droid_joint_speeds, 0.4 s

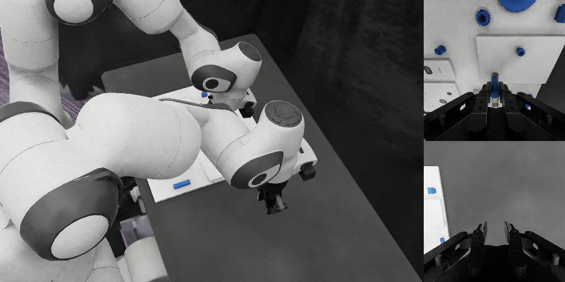R joints 3 -11 10 -149 3 138 -32, 415 -157 187, 0 0 -100, -5 -100 0, 32. L joints -9 14 -3 -137 -1 129 -53, 392 161 69, -37 5 -93, -6 -100 -3, 15. Camera 86 -585 1140, 24 54 -80, 91 -41 0

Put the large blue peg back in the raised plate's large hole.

[0.00, 0.00, 0.00, 0.00, 0.00, 0.00, 0.00, 0.63, 0.00, 0.05, 0.00, 0.02, 0.00, 0.03, 0.00, 1.00]
